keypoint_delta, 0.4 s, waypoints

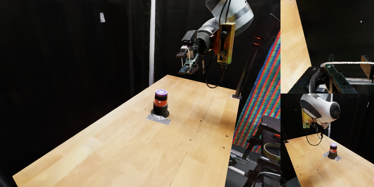R 128 123 416, -61 28 -74, -28 -95 -12, 52. Camera 473, 0 48 88, 100 0 0

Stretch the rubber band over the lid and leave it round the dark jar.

R508524505545561534491581524
